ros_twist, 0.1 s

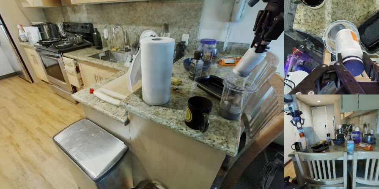R 399 39 278, 8 -7 -99, 59 -80 10, 39. Camera 263 586 383, 69 -50 -53, -60 -80 -2

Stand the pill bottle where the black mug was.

twist: {linear: {x: 0.003, y: 0.002, z: -0.003}, angular: {x: 0.04, y: 0.02, z: -0.03}}
gripper: {position: 0.000}
